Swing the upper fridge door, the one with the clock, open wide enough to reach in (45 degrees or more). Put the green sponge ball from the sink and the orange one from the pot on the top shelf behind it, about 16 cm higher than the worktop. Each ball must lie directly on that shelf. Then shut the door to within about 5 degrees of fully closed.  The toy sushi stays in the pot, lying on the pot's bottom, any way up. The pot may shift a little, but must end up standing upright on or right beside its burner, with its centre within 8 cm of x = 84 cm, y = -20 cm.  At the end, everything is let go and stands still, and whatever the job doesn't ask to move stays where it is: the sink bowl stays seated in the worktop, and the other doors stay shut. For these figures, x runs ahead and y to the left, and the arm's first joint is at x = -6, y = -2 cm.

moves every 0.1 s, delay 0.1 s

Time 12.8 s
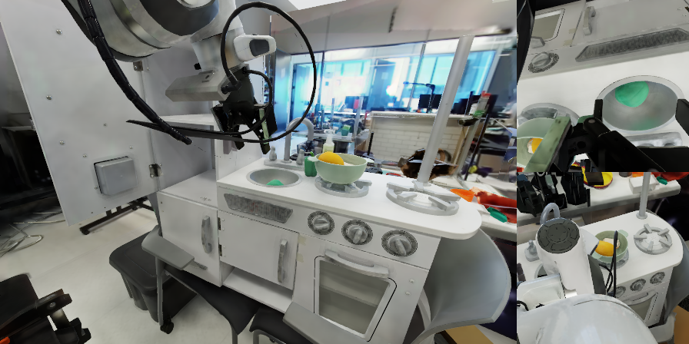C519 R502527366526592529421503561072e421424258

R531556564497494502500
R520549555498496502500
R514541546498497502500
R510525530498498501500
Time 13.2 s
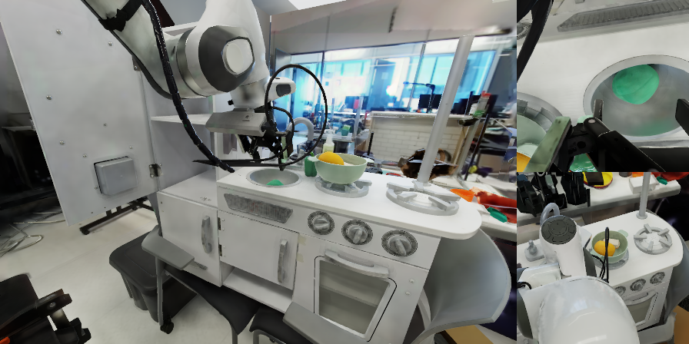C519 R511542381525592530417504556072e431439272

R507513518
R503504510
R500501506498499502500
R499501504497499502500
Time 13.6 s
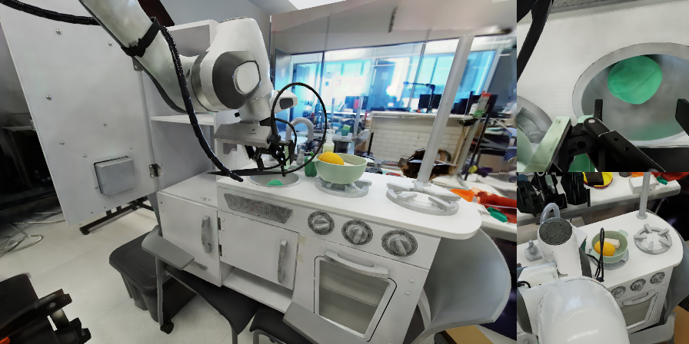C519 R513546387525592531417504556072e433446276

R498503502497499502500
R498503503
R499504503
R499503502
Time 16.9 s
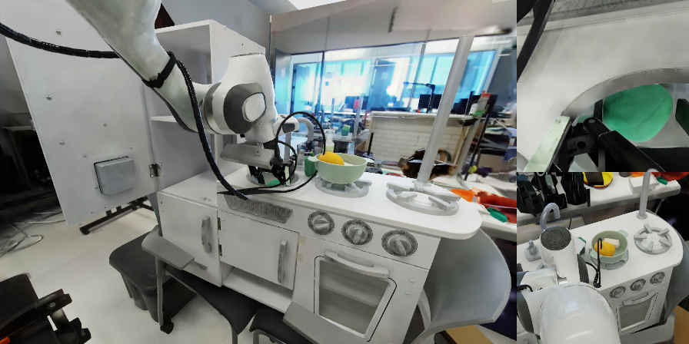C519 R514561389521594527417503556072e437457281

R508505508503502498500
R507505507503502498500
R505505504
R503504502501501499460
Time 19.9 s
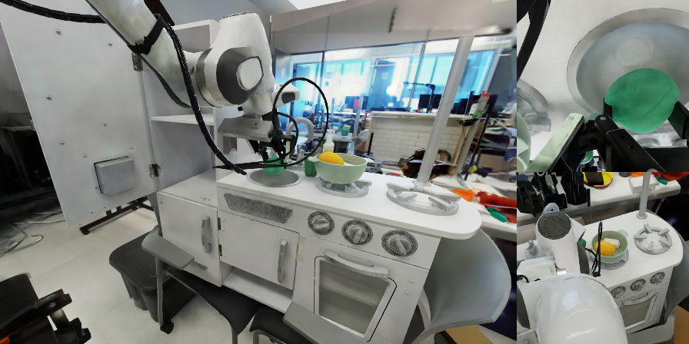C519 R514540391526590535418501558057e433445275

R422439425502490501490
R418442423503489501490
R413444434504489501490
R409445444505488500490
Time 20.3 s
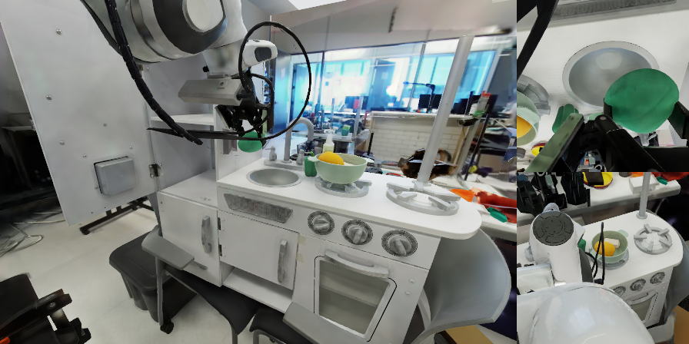C519 R496522378523588541415498553057e422425259

R405450465506488500490
R404456483507488499490
R406463501508488499490
R410469514508488499490
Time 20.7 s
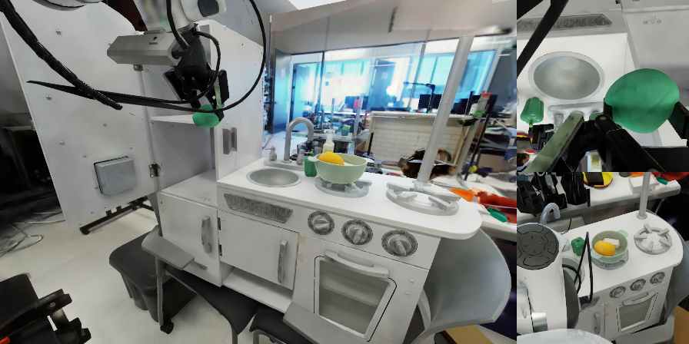C519 R471507373517586549410493544057e410415244

R422475525510490498490
R435478533511492498490
R461485545516497497490
R482491556520500497490
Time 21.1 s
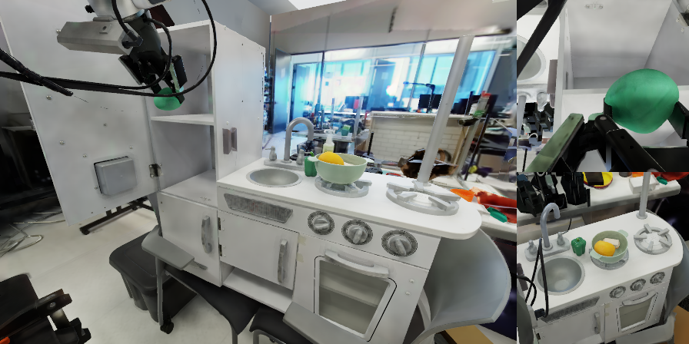C519 R447499384512579560406490533057e404414243

R504499570524503496490
R518504582527505496490
R525507586526505496490
R528508587524504496490
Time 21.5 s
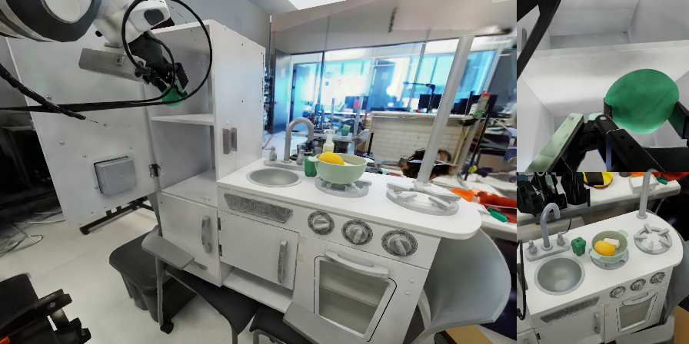C519 R447497403517562577407485533057e409419255

R529506581519502496490
R528502575516501496490
R524499565513500495490
R520498556511499495490
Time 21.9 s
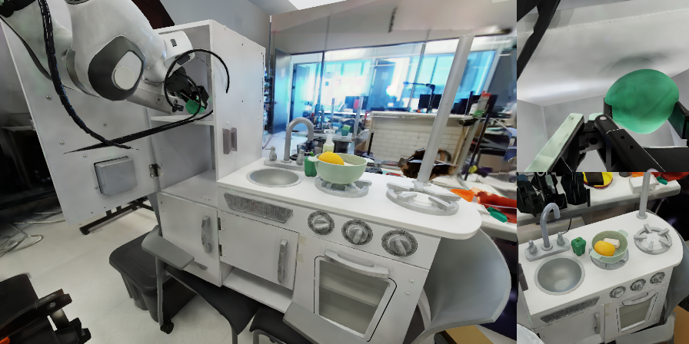C519 R455502424521547585408480534057e417434274

R512499542508499495490
R506500530505498496490
R501497519503498496490
R498496512502498496490
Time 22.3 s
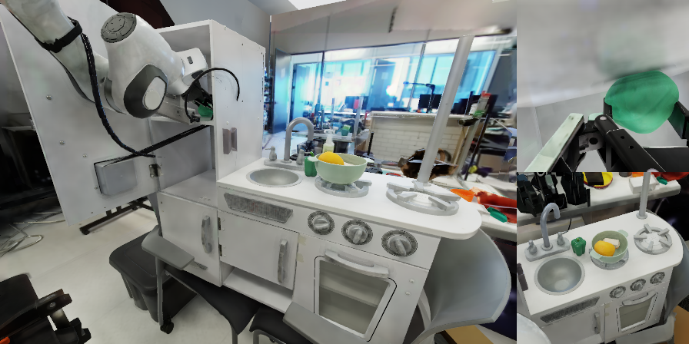C519 R460505435522541588408478533057e421445282

R496496507501498496490
R495496504500498496490
R495496503500498496490
R495496502499498496490
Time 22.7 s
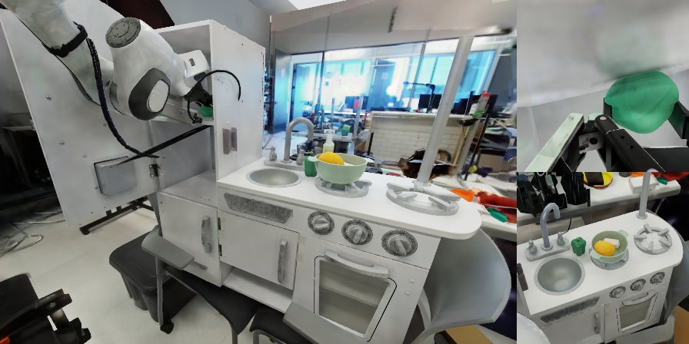C519 R460504437523540589408478533057e421447284

R496496501499498497526
R498497500500498497526
R500497500500499498526
R501497499500500499519
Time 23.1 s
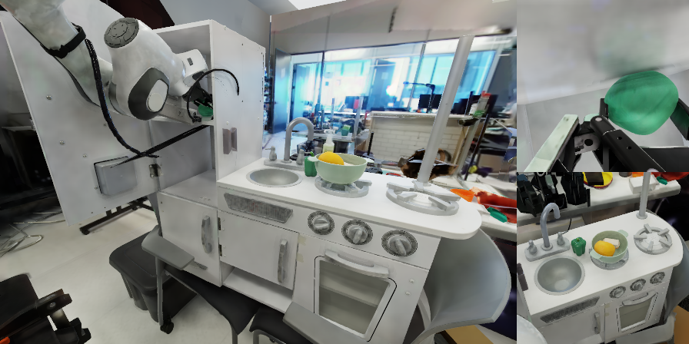C519 R459504438522540589407480531067e421448284

R502497499500500500511
R501497499
R501498499
R500498499
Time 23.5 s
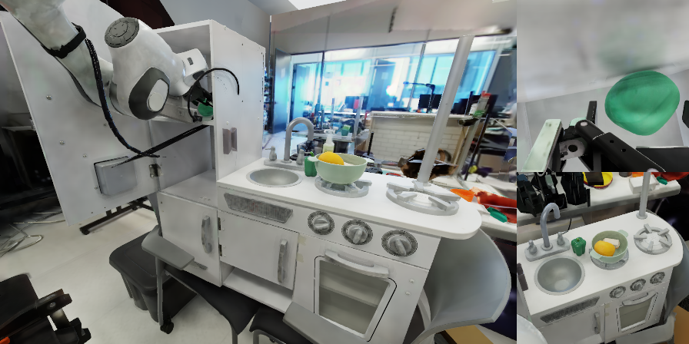C519 R459504438522539589407481531082e421448284

hold
hold
hold
hold
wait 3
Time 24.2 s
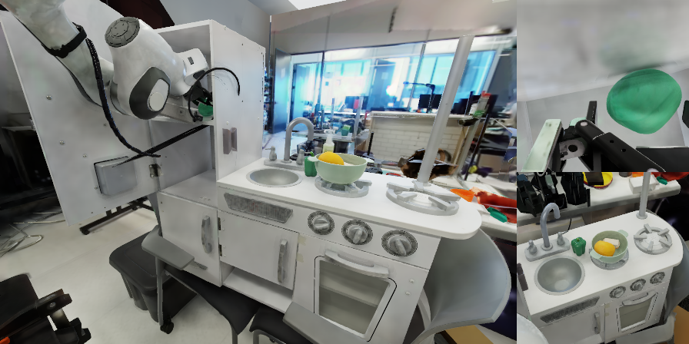C519 R459504438522539589407481531082e421448284

hold
hold
R500502498
R500502498
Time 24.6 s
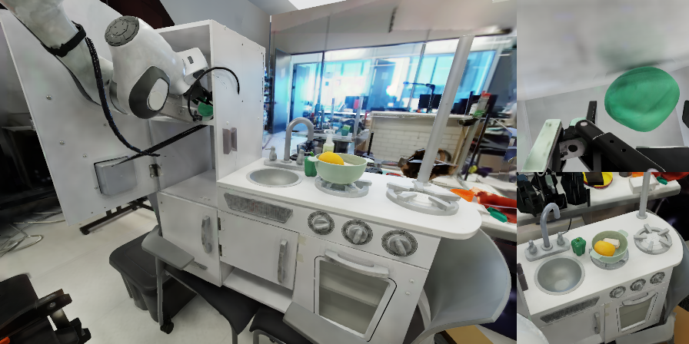C519 R459503438522539589407481531082e421447284

R500502498
R499502498
R499502499
R499502499
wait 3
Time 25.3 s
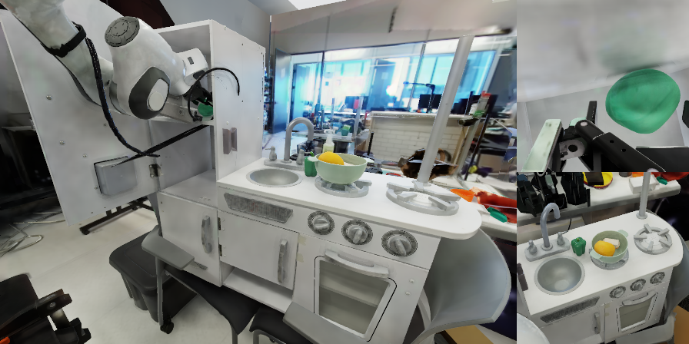C519 R459504437522539589407481531082e421447283

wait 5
R495498488498500500500
R490495476497500501500
R481489454493499501500
R474484435491499502500
R469485416484499504500
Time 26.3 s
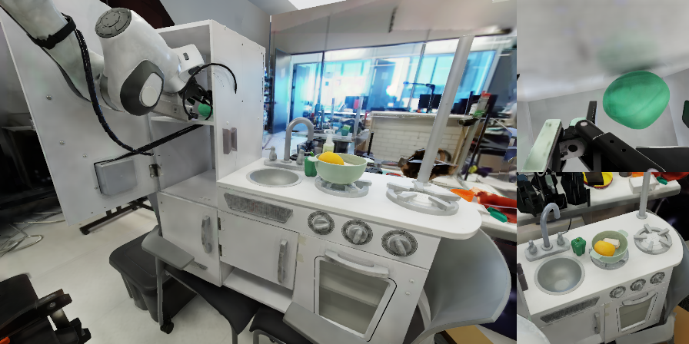C519 R456503432521542588407482531082e419441279

R467489403477499506500
R468493394471499507500
R470494390468500508500
R484495395472506509500
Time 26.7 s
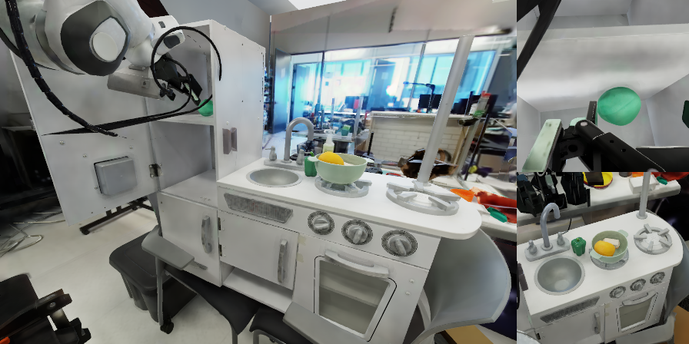C519 R447500409516562577405487530082e412424261

R499495404476511510500
R526497421484520512500
R547499435490526513500
R566500449494532514500
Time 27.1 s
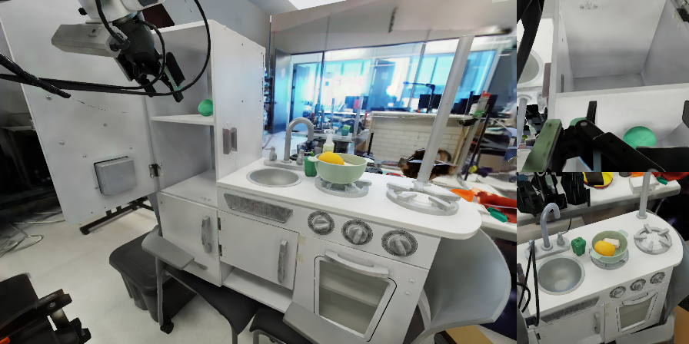C519 R448500381515581557410488542082e403413241

R578501457496536514500
R585502469498537514500
R588501479499537514500
R591502496499535513492
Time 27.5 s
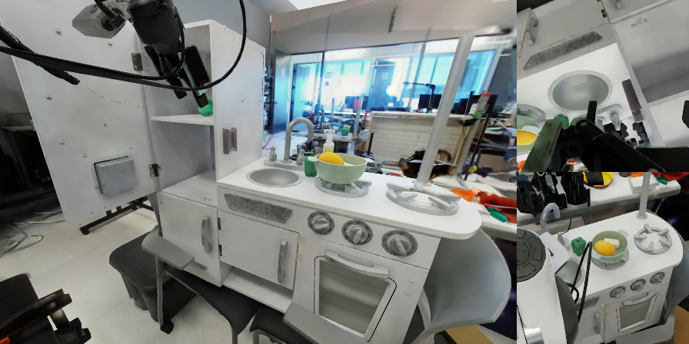C519 R471502364521587544431481570082e405412236

R595505509499534513492
R598510524499532512493
R601515534499530511500
R603517540499529510500
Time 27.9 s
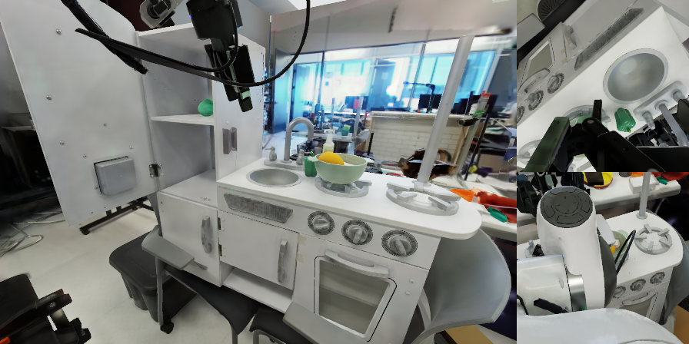C519 R496502358523591534460477589074e413416243

R604519542498529510500
R603520543498528509500
R597520543499526508500
R575513542501519505500
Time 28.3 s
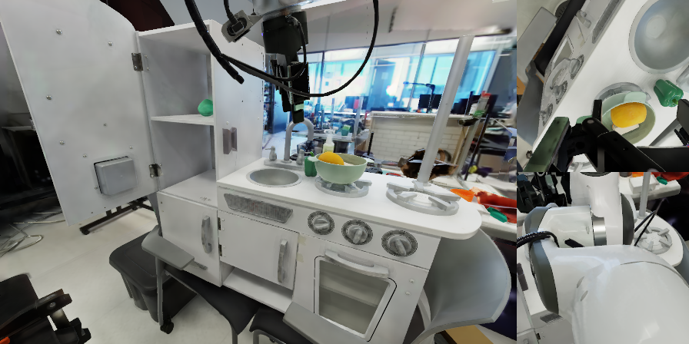C519 R522509360520595522489480597074e429428258

R568512547504514501500
R561513547505510500500
R547522540504506501500
R540530536505504500500
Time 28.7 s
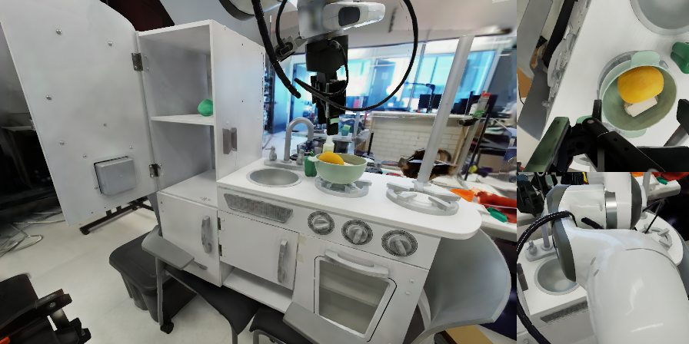C519 R541515365520597517502482598074e442445269

R527523533505503500500
R515514529505502500500e516554517
R506505526505501500500
R501499523505501499500
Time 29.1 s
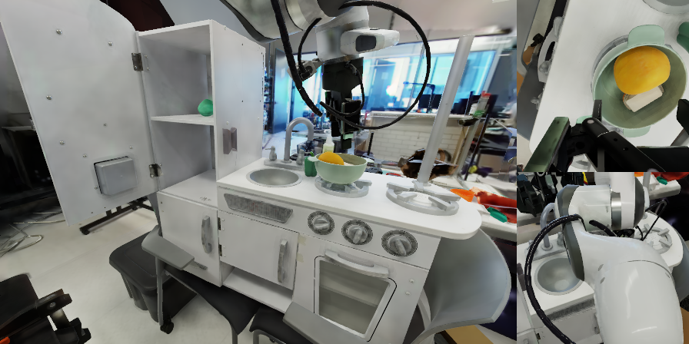C519 R549522368520597517504482598074e449460273

R499498520504501500500
R498500518504501500500
R500500517503501499500
R502497514503501498500
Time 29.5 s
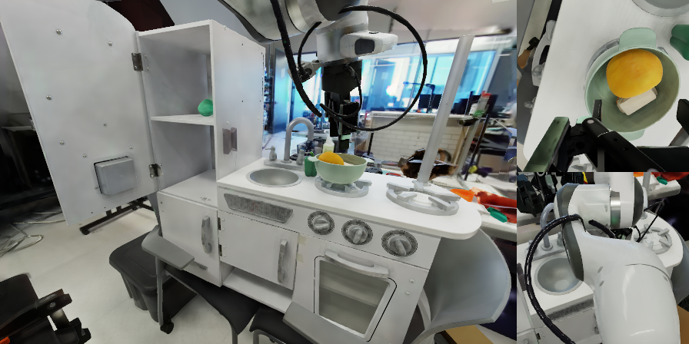C519 R549523371518597519505480598074e450464274

R503492510502501497500
R504490506502500498500
R504490502
R503494499
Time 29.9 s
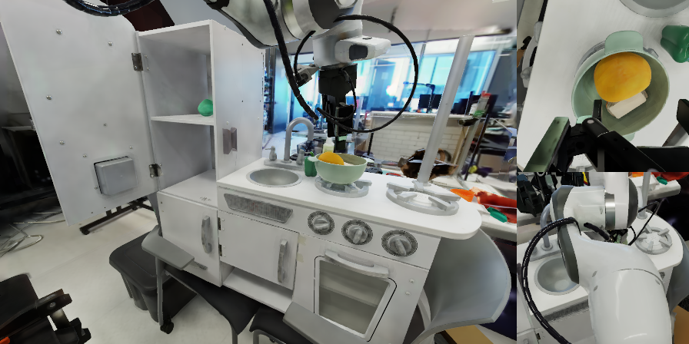C519 R549522374520596520505478597074e450467276

R501499497
R500502497
R499502497
R499502498
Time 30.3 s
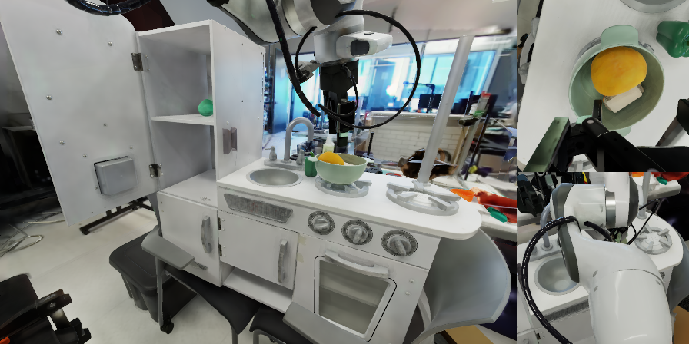C519 R549521374520596521505478597074e450467276

R499501498
hold
hold
R498500500
